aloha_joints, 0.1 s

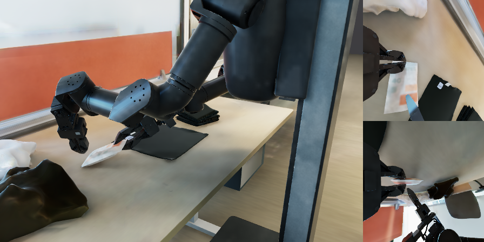R joints -35 -13 74 -77 46 4 13, 440 207 60, 44 77 -46, 39 30 87, 17. L joints -26 29 -13 -76 -24 36 -71, 536 293 46, 28 -42 -87, -82 -57 1, 0. Camera -327 952 544, 51 -79 -35, -84 -55 0
[-0.451, 0.499, -0.224, -1.320, -0.415, 0.634, -1.234, 0.00, -0.603, -0.227, 1.293, -1.346, 0.798, 0.077, 0.228, 0.18]

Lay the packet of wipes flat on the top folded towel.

[-0.385, 0.590, -0.158, -1.518, -0.413, 0.726, -1.330, 0.00, -0.596, -0.286, 1.272, -1.495, 0.797, 0.123, 0.302, 0.01]
